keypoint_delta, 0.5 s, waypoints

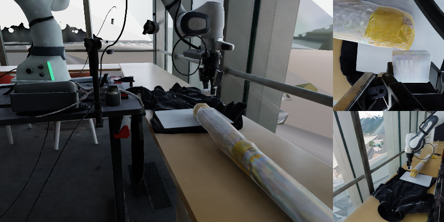R 187 225 927, 1 100 -1, -41 1 91, 50. Camera 357, 0 32 95, 100 -1 0

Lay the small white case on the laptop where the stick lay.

R393549411481501540514499467
